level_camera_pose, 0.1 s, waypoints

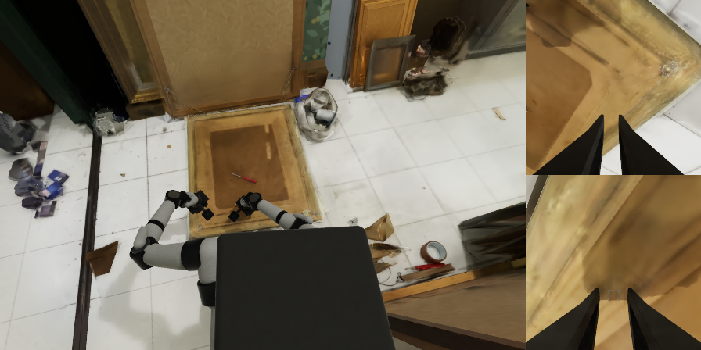R -94 1369 596, 1 100 0, -73 0 69, 27. L -306 1260 575, 15 98 14, -72 21 -67, 14. Camera 1417, -1 86 51, 100 1 0
R477842399501600500427500569027 L423815394515598514428521433014

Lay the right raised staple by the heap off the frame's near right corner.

R477843399501600500427500569023 L423815394515598515429521433015
